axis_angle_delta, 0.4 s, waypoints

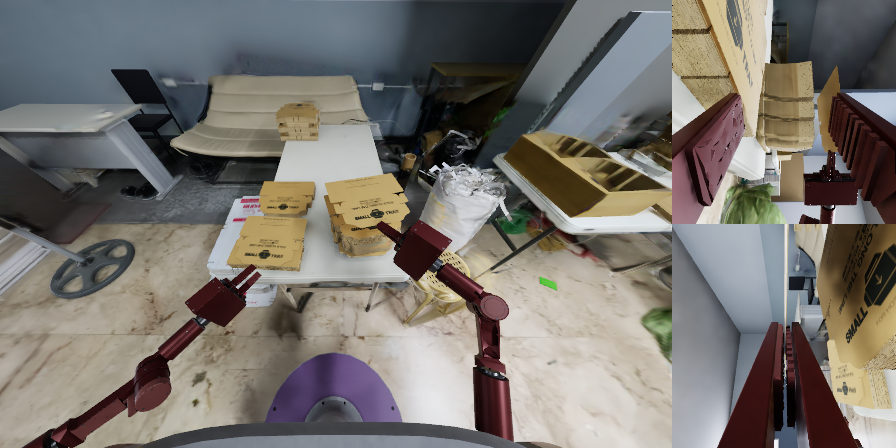R 520 -138 217, 74 68 0, 0 0 -100, 1. L 443 254 77, 80 -60 0, -1 0 100, 44. Camera 186 -2 637, 63 -1 -77, 0 -100 1

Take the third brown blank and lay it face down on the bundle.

right position: -2.1 5.0 3.2; rotation: 0.66 0.33 0.67 22.2; gripper: 0.0
left gripper: 4.4
